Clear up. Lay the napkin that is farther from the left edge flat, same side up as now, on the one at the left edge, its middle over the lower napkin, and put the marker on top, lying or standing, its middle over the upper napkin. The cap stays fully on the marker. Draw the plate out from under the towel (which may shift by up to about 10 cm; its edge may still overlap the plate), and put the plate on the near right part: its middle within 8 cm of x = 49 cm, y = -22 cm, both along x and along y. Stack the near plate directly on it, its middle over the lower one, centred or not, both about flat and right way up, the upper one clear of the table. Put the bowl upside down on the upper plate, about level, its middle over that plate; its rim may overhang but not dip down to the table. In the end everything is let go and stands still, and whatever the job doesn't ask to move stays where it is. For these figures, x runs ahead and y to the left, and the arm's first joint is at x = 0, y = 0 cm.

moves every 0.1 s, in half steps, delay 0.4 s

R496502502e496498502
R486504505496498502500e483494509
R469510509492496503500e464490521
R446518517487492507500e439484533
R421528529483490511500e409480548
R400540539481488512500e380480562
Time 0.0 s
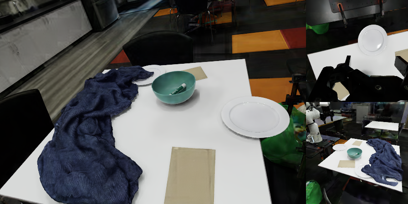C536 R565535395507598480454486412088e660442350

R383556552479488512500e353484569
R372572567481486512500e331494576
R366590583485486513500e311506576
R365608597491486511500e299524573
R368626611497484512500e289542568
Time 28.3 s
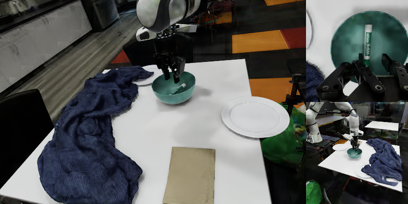C536 R496600412500600499569500427044e574472348

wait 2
R502524502
R504546504
R503562506502500498500
R501554508
R495548510
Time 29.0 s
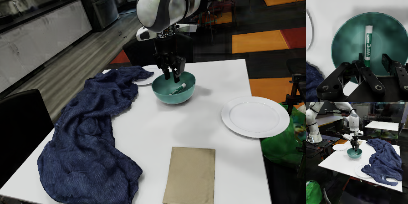C536 R496600413499600499568500427044e573473348

R491542509
R489536507
R491532507
R491528507
R491526507
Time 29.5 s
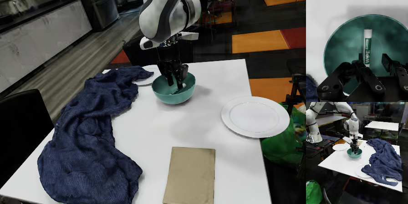C536 R498609413502600498568497427044e570477349

R491524507
R491524507
R491522507
R492516505
R492510505
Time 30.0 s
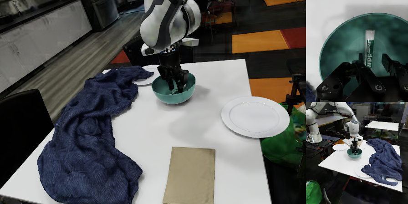C536 R498614413502600498568497427044e568480349

R492506505
R492504505
R494504505
R496504504
hold
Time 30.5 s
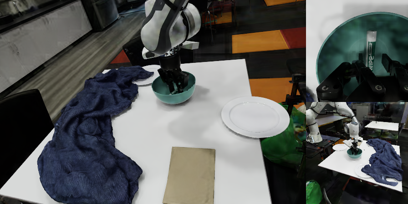C536 R498616413502600498568497427044e567481350

hold
hold
hold
hold
R502498498500500500460
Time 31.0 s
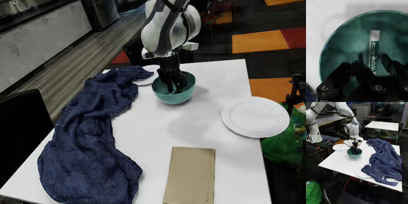C536 R496616414500600500568500427044e567481350

R502498498500500500460
R502498498500500500460
R502498498500500500469
R502498498500500500479
R502498498500500500483
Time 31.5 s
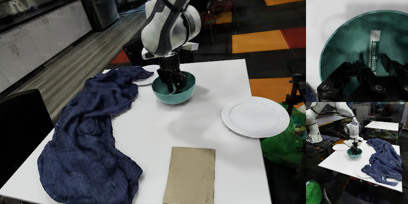C536 R496616414500600500568500427031e567481350

R502498498500500500483
R502498498500500500483
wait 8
R502462498
R502426500
R500392500
R502372496
R509376467
